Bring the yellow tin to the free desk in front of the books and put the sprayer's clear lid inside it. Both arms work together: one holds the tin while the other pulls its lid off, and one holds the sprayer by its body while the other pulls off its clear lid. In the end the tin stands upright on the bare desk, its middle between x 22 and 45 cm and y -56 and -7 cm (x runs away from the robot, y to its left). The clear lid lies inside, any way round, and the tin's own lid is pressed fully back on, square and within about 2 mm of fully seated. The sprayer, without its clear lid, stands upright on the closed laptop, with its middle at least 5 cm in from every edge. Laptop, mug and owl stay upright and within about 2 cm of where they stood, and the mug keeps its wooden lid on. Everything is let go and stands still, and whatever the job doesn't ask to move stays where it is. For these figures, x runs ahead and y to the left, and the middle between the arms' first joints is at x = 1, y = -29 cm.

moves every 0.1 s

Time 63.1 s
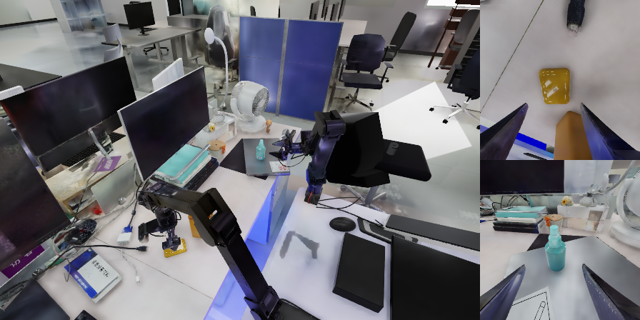C537 R542680514406521527528501596087 L439692383502600499469502595079

L497499501500496502500
L497498500
L497497500
L498497500
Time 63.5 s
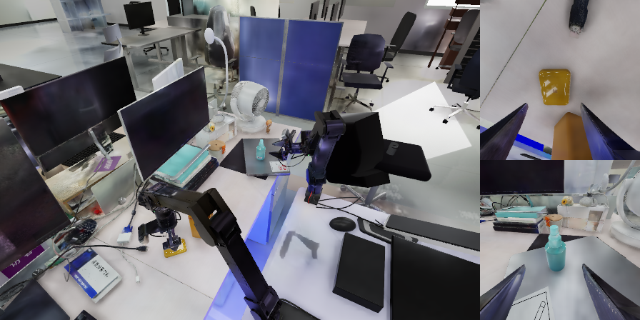C537 R542680514406521527528501596087 L439693383502600499466502594079

L498497500
L498497500
L498497500
L499498500
L499498500
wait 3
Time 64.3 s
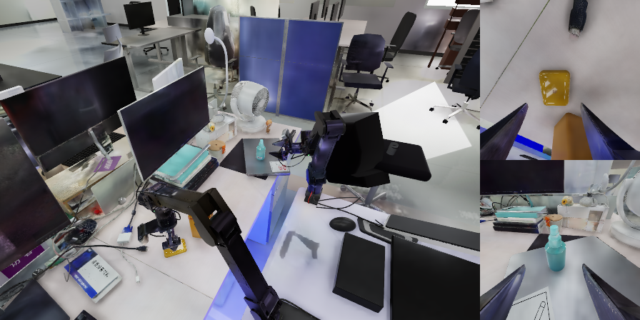C537 R542680514406521527528501596087 L439692383501600498466502594079

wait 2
L500505501
L500509501
L499519500
L499527500
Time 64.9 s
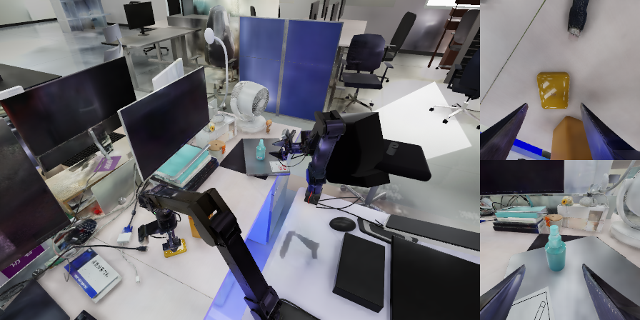C537 R542680514406521527528501596087 L438696383500600499465501594079

L500529500
L500525500
L499517500
L500512500
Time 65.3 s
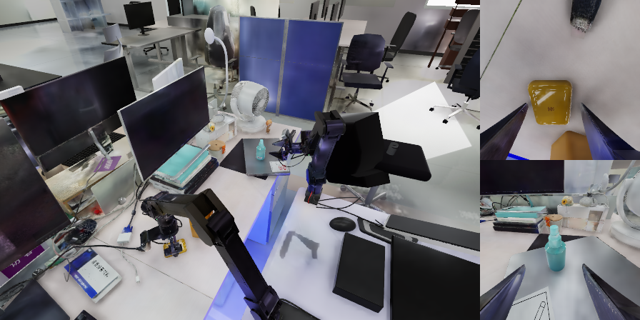C537 R542680514406521527528501596087 L438703383500600499465501594079

L501508499500500499460
L501506499500500499460
L501505499499500499460
L502505499499500499460
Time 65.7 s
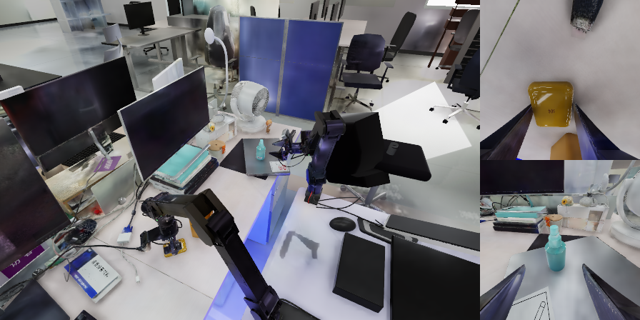C537 R542680514406521527528501596087 L438703383500600499465500594058

L502505499499500499460
L501505499499500499460
L501499499
L501494499
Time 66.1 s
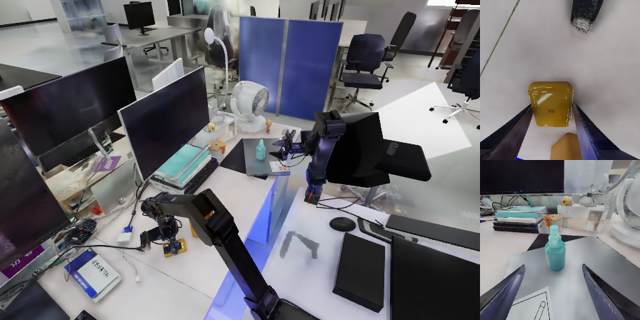C537 R542680514406521527528501596087 L438703383500600499465501594059

L503476498500502499490
L504459499500504499490
L511442499501509500490
L519435497502513500490
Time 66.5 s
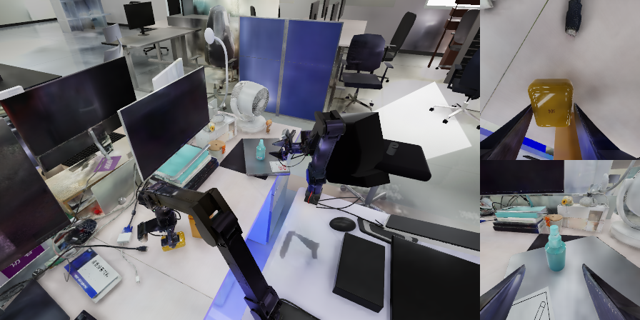C537 R542680514406521527528501596087 L438692383500600499469501595058

L534438496501517499490
L543444495501517498490
L550456503501518498490
L553465511502517499490
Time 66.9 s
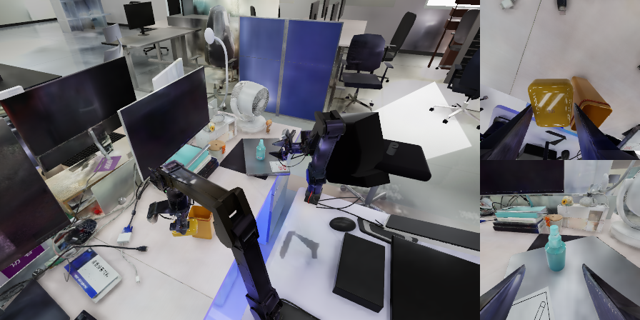C537 R542680514406521527528501596087 L455669383500600500492500600059

L542478530502517499490
L529486543501516498490
L512497542501512499490
L504503534500509499490
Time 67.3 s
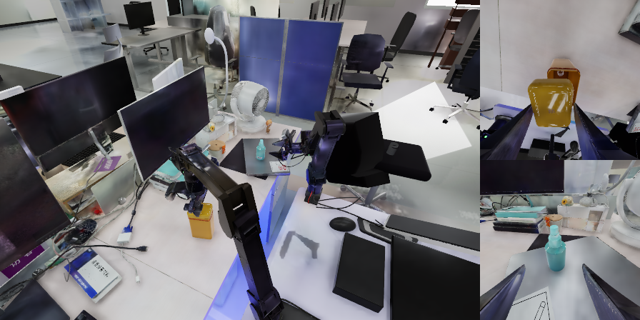C537 R542680514406521527528501596087 L464665398500600501511499599059

L499504518500505499490
L501504507501503499490
L502500501
L501499501
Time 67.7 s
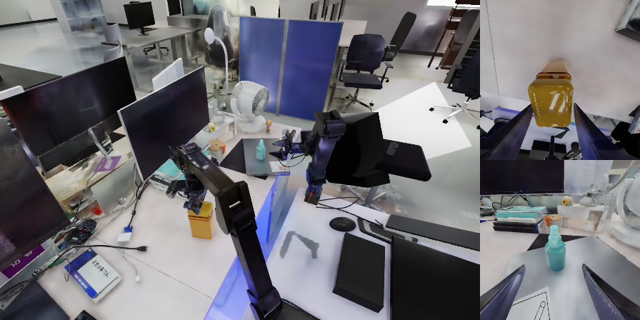C537 R542680514406521527528501596087 L463667401501600500514499599059

L501497502
L502497501
L502497501
L502497501
L501497501
